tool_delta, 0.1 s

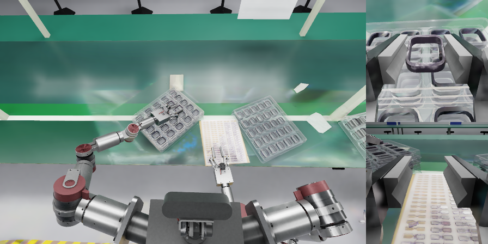R 166 1076 439, -11 11 99, 99 1 10, 33. L -51 1097 729, 67 39 63, 68 4 -74, 38. Camera 1209, -2 87 50, 100 2 0

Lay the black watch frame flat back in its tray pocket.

R500500500500500500501 L490488504499500500462
